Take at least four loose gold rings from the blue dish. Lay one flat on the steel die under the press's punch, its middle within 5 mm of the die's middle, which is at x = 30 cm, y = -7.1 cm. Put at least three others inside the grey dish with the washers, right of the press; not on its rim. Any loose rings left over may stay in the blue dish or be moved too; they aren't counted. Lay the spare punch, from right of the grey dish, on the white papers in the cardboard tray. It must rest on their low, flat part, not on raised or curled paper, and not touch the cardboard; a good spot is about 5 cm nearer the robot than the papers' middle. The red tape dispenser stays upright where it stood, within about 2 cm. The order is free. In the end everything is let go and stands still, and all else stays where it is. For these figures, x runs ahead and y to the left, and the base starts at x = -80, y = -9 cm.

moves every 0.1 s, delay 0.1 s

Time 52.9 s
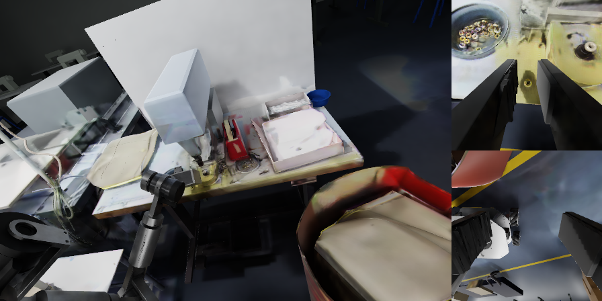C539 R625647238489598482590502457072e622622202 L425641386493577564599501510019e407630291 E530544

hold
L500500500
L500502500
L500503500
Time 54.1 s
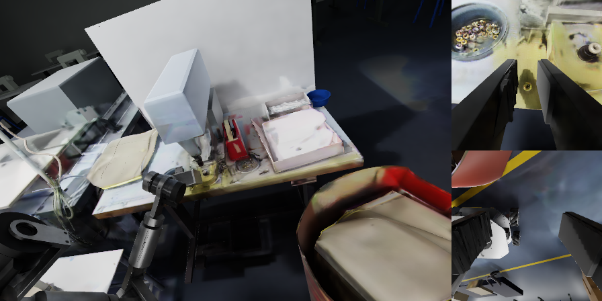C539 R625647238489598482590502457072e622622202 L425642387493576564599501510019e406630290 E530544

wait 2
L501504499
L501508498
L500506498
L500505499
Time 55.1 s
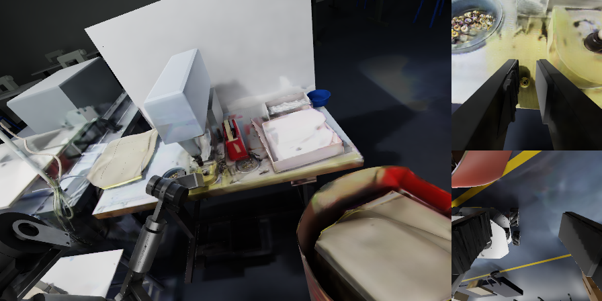C539 R625647238489598482590502457072e622622202 L426646387493576564599500510017e405631287 E530544

L500500500500501500495
L500500500500501500495
L499500500500500500495
L500500500500500500495
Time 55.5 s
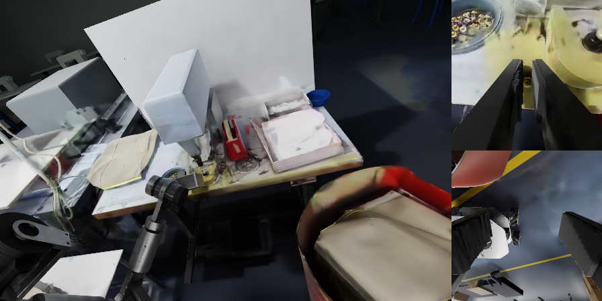C539 R625647239489598482591502458072e623622204 L424646385493576564599500511009e405631286 E530544

L500500500500500500495
L500500500500500500495
L501496500500500500506
L501491501
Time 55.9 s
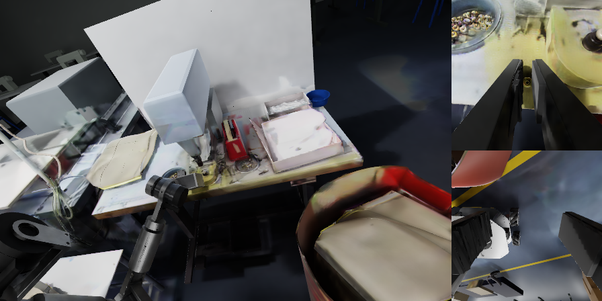C539 R625647239489598482591502458072e623622204 L424646385492577564599500512009e405631286 E530544

L501488501
L501486501
L501486501
L501487501
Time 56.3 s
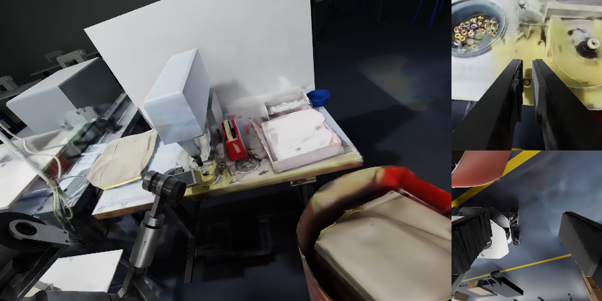C539 R625647239489598482591502458072e623622204 L424642385492577563599501512009e406630289 E530544

L501493500
L501498500
L500499500
hold
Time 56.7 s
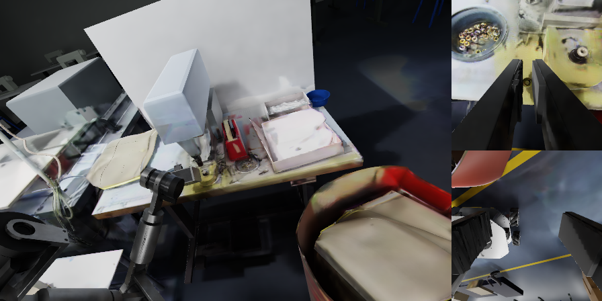C539 R625647239489598482591502458072e623622204 L424639385492577563599500512009e407630291 E530544

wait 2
L513492496502505501500e502500499
L537477486505514504500e508500498
L540475482506515504500e509500498
L520488491503507501500e504500499
L504497498
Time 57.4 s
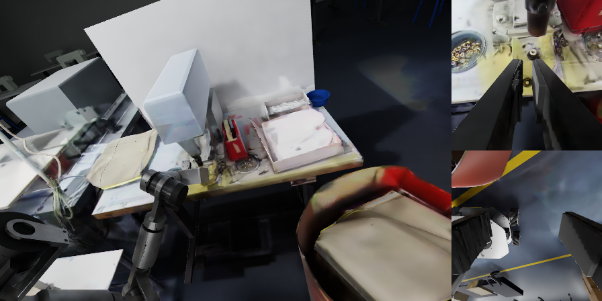C539 R625647239489598482591502458072e623622204 L436631381500573569600504496009e409629291 E530544

hold
hold
hold
L508500505501502501500e500499505
L531500515502507501500e500496515
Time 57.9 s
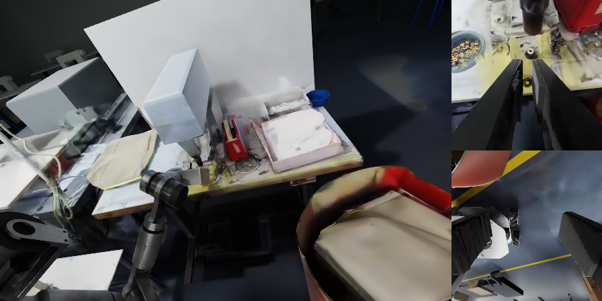C539 R625647239489598482591502458072e623622204 L437631380500573569600504495009e409629291 E530544

L556501524503513501500e500491528
L569504529503516502500e499487537
L568512528502516502500e498483540
L557519526501513503500e497481538
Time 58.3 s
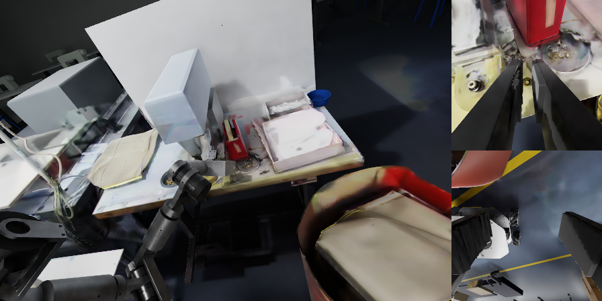C539 R625647238489598482590502457072e622622202 L464633392514570570596507474009e410625305 E530544

L541523524499509504500e497481535
L524520520498505503500e497483527
L510512513e498490516
L503504505e498496505
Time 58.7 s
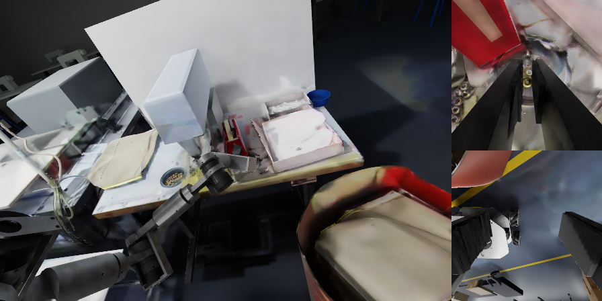C539 R625647238489598482590502457072e622622202 L480642401520572567592510462009e409618318 E530544

hold
hold
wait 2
L500506500
L499511501
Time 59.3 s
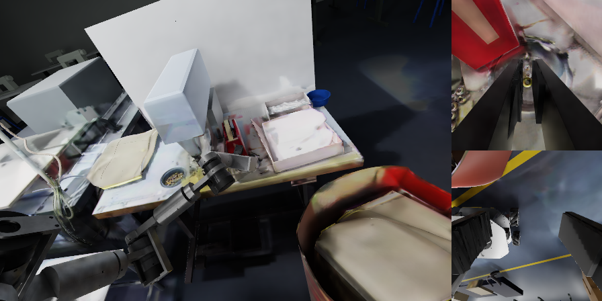C539 R625647238489598482590502457072e622622202 L481643401520572567592510462009e409617319 E530544

L499511501
L499510500
L499510500
L500509500
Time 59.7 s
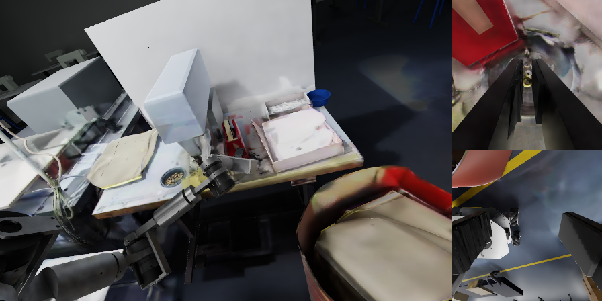C539 R625647238489598482590502457072e622622202 L481647402520572567592510462009e408618318 E530544

L500508500
L499505500
L499502500500501500514
L500500500500501500508
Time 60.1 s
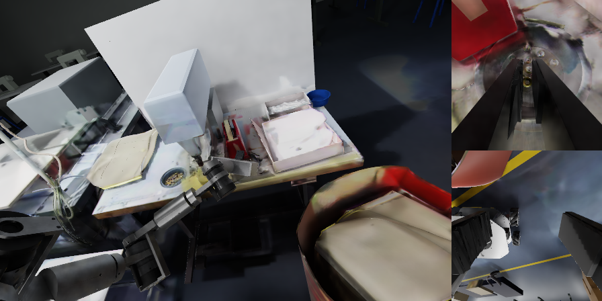C539 R625647238489598482590502457072e622622202 L480650402520572567592510462014e407618317 E530544

hold
hold
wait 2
L500494501
L500488501
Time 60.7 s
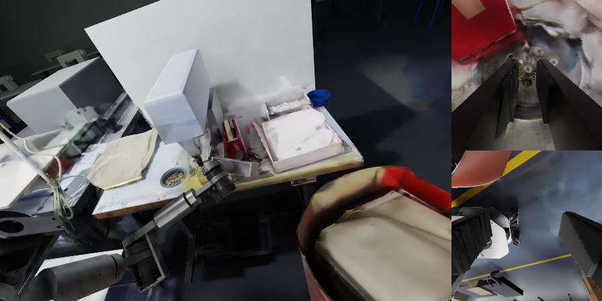C539 R625647238489598482590502457072e622622202 L480650402520572567592510462018e407618317 E530544

L500486501
L500486501
L501489501
L501495500
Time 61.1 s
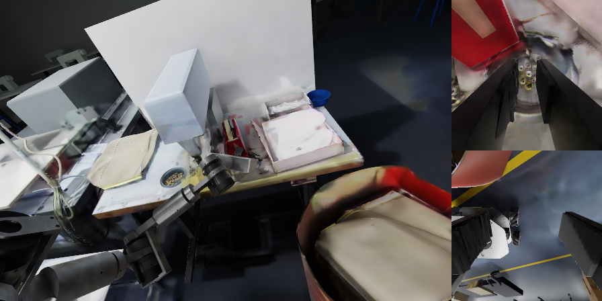C539 R625647238489598482590502457072e622622202 L480645402520572566592510461018e408618319 E530544

hold
hold
hold
L496498497501500501500e499502497
L484495488503499505500e497508488
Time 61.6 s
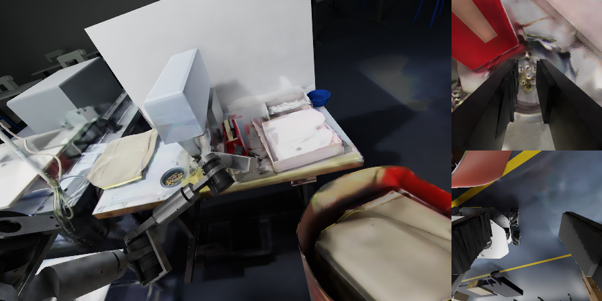C539 R625647238489598482590502457072e622622202 L481644402520572567592510461018e408617319 E530544

L468492478504497508500e494513478
L454489469504495509500e491517470
L439486465503492510500e489518464
L431486462502489509500e488516462
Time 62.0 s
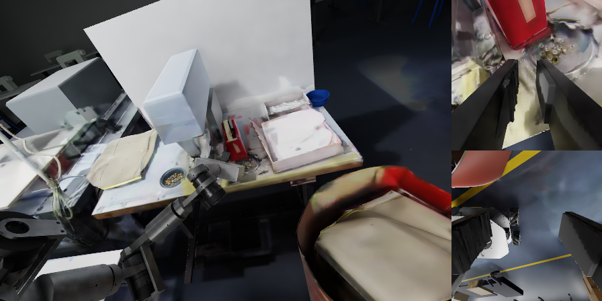C539 R625647239489598482591502458072e623622204 L461638391505569572592525470018e404623308 E530544

L431488462501487507500e488512464
L441492467499489506500e490509471
L463496479499493503500e494505482
L487499492500497501500e497502493
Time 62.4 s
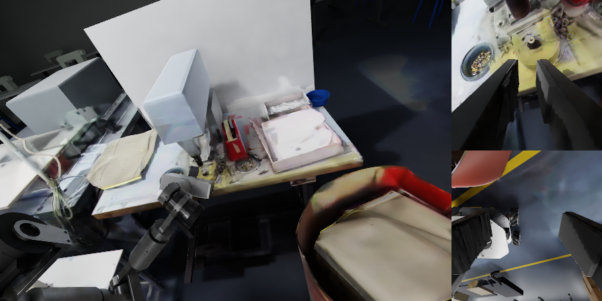C539 R625647239489598482591502458072e623622204 L434633377486568572593535485018e400628294 E530544

L498500498
hold
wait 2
L493503508499498500500e499499505
L475510526496493501500e495495518
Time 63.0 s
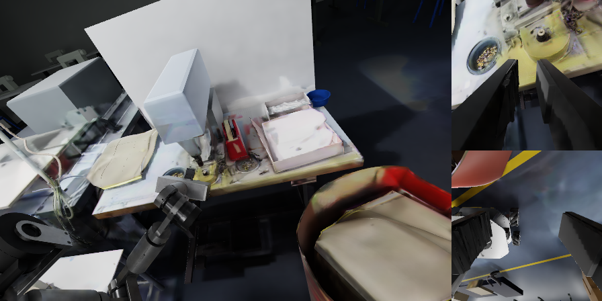C539 R625647238489598482590502457072e622622202 L434634377485568571592535486018e399628296 E530544

L453516542492487501500e490489532
L437517549489483498500e487485539
L435514545489482494500e487483538
L445509534491483492500e489484531
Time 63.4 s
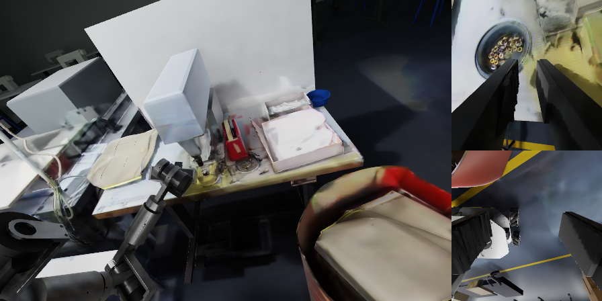C539 R625647238489598482590502457072e622622202 L413641394473578557594533499018e395624306 E530544

L466505519494489493500e493489520
L488500507498496497500e497496507
L498499501
hold
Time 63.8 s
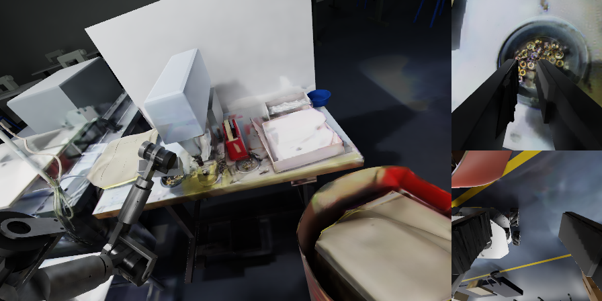C539 R625647238489598482590502457072e622622202 L400643401472583547596527510018e392619314 E530544

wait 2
L501506500e500502497
L503517500e500505492
L503518499e500505491
L501509498e499502495
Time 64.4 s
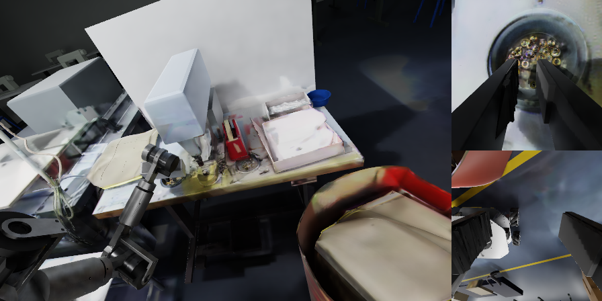C539 R625647238489598482590502457072e622622202 L401647401472584547596526510018e393620313 E530544

hold
hold
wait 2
L499503501
L498506502
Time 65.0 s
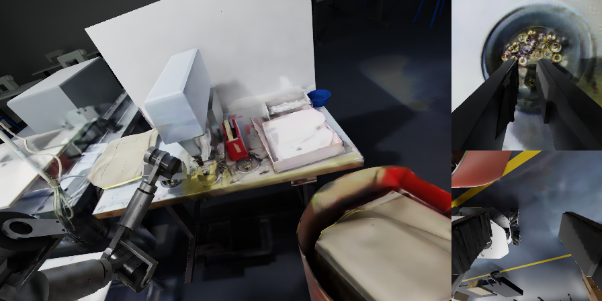C539 R625647238489598482590502457072e622622202 L402648401472584547596526510018e392621312 E530544

L499507500
L500507499
L499504504
L498500507
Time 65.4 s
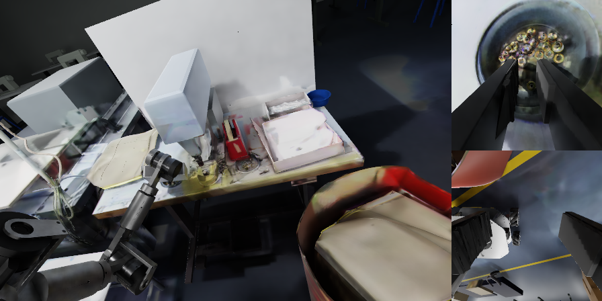C539 R625647238489598482590502457072e622622202 L401650402472583548596527510018e392621311 E530544

L499499504
L499500504
L498501506
L499500505
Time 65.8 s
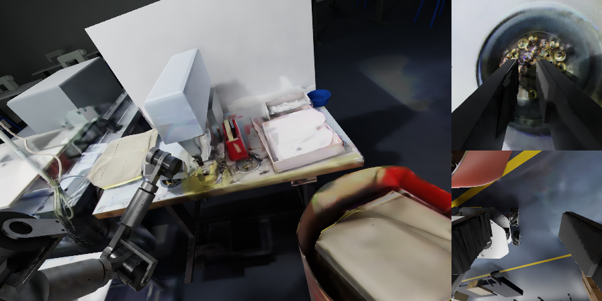C539 R625647238489598482590502457072e622622202 L400650405472583548596526510018e392620312 E530544

L499495501500500496500
L499492499501500492500
L501495499501500493500
L503498499500500495500
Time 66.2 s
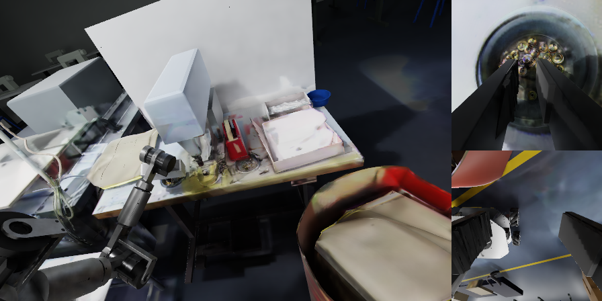C539 R625647238489598482590502457072e622622202 L401650405477585548597520510018e391620312 E530544

L503499500500500496500
L503499500501500496500
L502499500501500497500
L502499500500500497500
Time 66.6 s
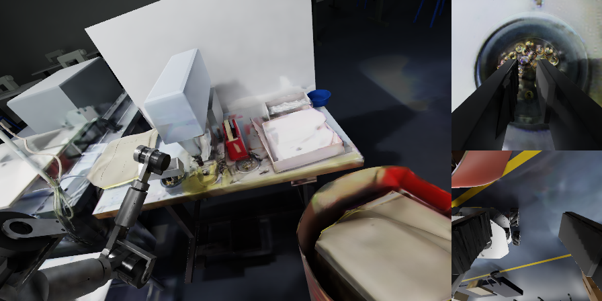C539 R625647238489598482590502457072e622622202 L401648405483586549598514511018e391621312 E530544

L502499500500500497500
L502499500500500497500
L502499499500500497500
L502499500501500497500
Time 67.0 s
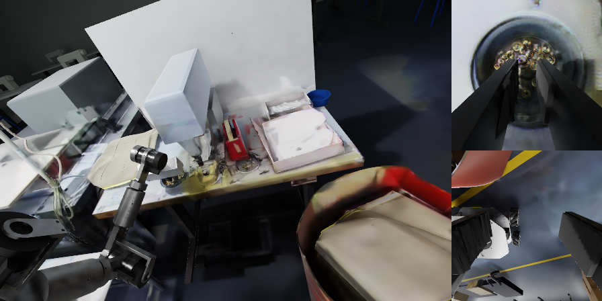C539 R625647238489598482590502457072e622622202 L402648404487586549599509511018e391621311 E530544

L502500500501501497500
L503500499500501497500
L502499499500500497500
L502498500500500496500
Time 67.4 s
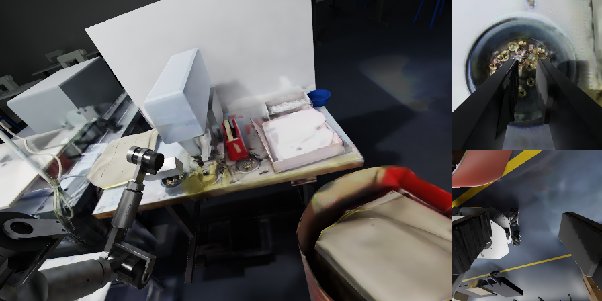C539 R625647238489598482590502457072e622622202 L403648404491586549599505510018e391621311 E530544

L502499500500500497500
hold
hold
hold
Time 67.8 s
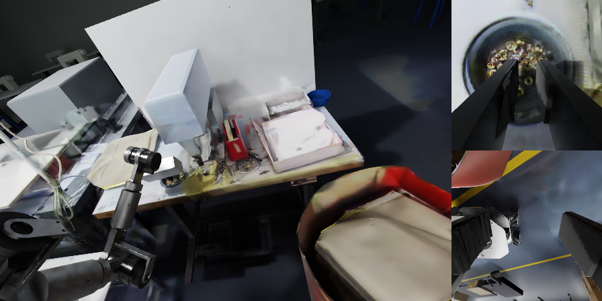C539 R625647238489598482590502457072e622622202 L404648404494587549599501510018e391622310 E530544

hold
L500502501e500501499
L500507501e500502497
L500508500e500502496
L500504500e500501498
hold
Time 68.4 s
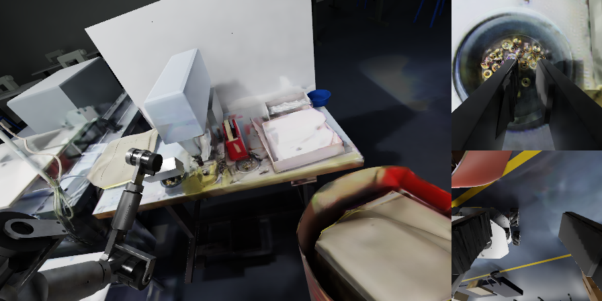C539 R625647238489598482590502457072e622622202 L405650405495587550600500510018e391622310 E530544

hold
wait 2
L499502500
L499505500
L499507500
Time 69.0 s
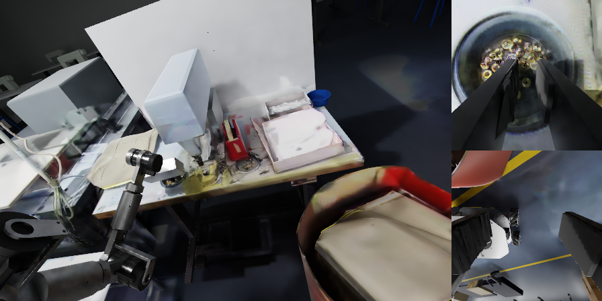C539 R625647238489598482590502457072e622622202 L404650405495587550600500510018e391622309 E530544

L500508500
L500504500500500500495
L500501500500500500495
L499500500500500500494
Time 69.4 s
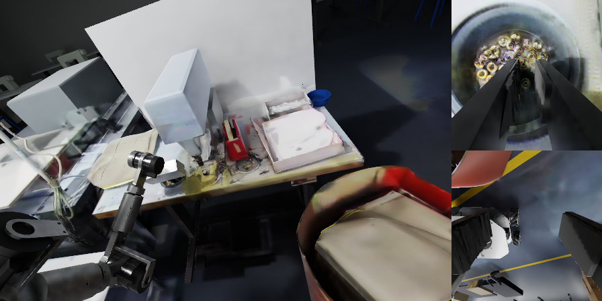C539 R625647238489598482590502457072e622622202 L405652405495587550600500510015e391623308 E530544

L499500500500500500495
L500500500500500500495
L500500500500500500495
L500500500500500500495
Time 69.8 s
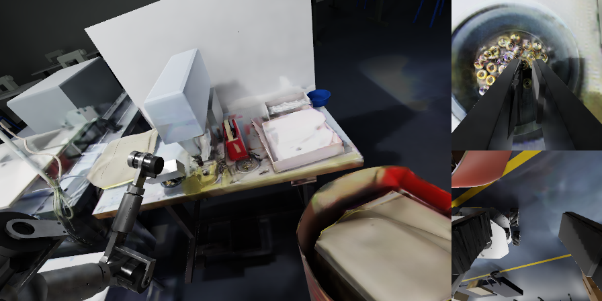C539 R625647238489598482590502457072e622622202 L405652405495586550600500510009e391623308 E530544

L500500499500500500495
L500500500500500500495
L501496501500500500506
L501491501
L501488501
L501486500
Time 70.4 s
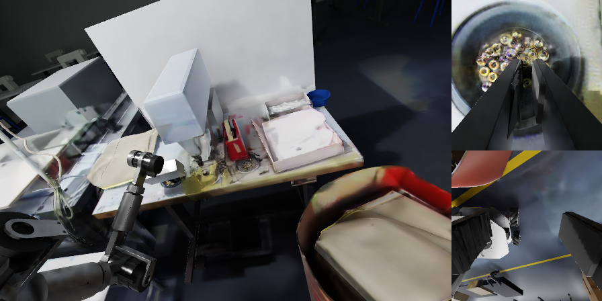C539 R625647238489598482590502457072e622622202 L404652404495587549599500510009e391622309 E530544

L501485500
L500487501
L500493501
hold
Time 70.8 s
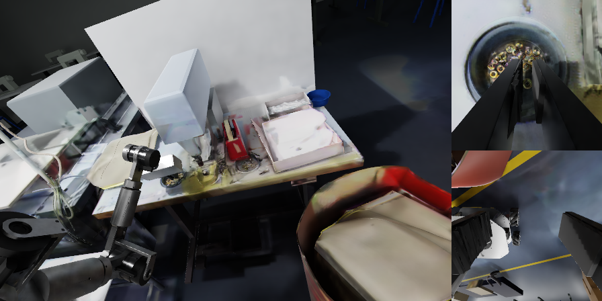C539 R625647238489598482590502457072e622622202 L404646404495587549599500510009e391621312 E530544

hold
hold
L506498496501501503500e502502497
L519493485504506509500e505506490
L536486472507512513500e508510480
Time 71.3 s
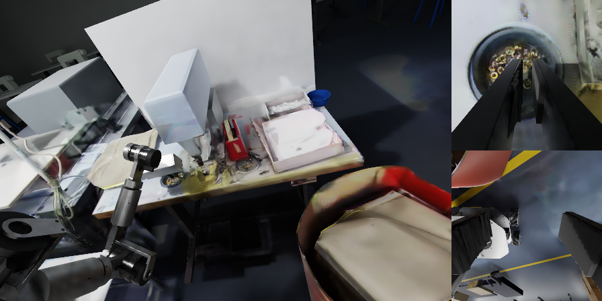C539 R625647238489598482590502457072e622622202 L405644404493586550600502509009e391621312 E530544

L549482460510515513500e511513474
L553479454511515509500e511513470
L546483455508513505500e509510474
L529489470505508502500e506506484
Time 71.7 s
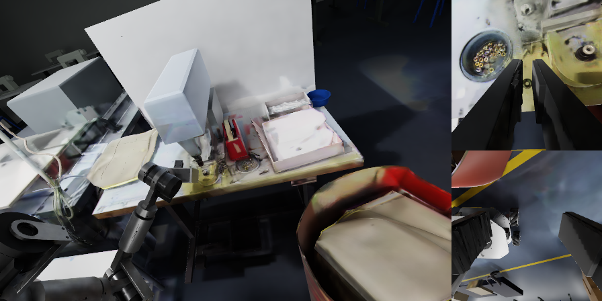C539 R625647238489598482590502457072e622622202 L426635386491575565597521490009e396626301 E530544

L511496488502503500500e502502494
L502500498
hold
hold
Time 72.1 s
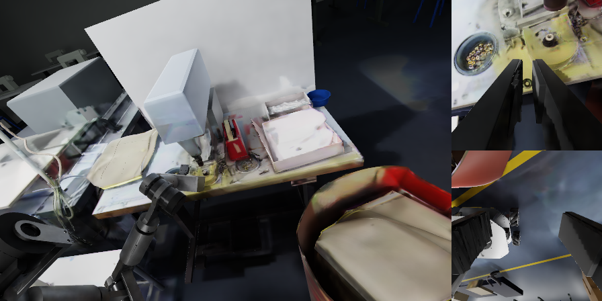C539 R625647238489598482590502457072e622622202 L432634381494574567596522485009e398627297 E530544

hold
L510500504500501499500e503499505
L537502514501504496500e508495516
L567505524502508492500e512491528
L583508529502509490500e516486537
L585510529500507490500e518481541
